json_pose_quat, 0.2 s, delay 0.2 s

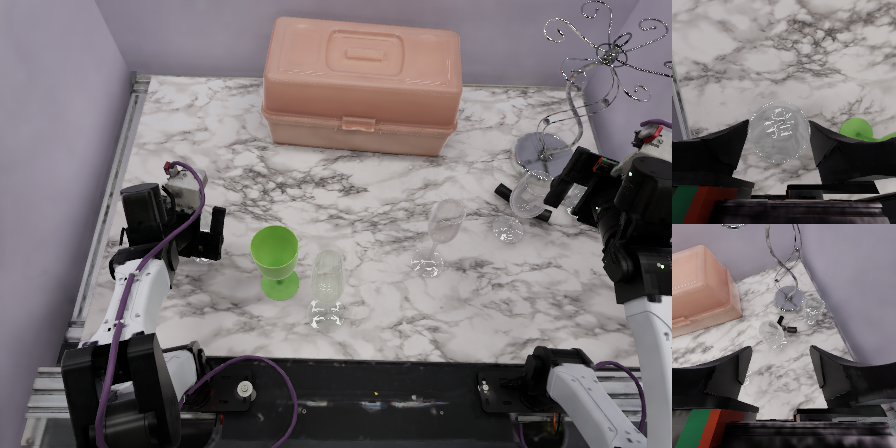R 267 -343 277, 87 -25 -42, -32 -94 -10, 91. L 283 325 82, 73 -17 -66, -22 -98 1, 91. Camera -170 86 936, 49 -3 -87, 0 -100 3
{"right": {"position": [0.267, -0.343, 0.277], "rotation": [0.045, 0.827, -0.163, 0.536], "gripper": 0.091}, "left": {"position": [0.283, 0.325, 0.082], "rotation": [0.048, 0.905, -0.097, 0.411], "gripper": 0.091}}

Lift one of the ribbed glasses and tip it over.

{"left": {"position": [0.285, 0.324, 0.082], "rotation": [0.040, 0.907, -0.090, 0.410], "gripper": 0.051}}
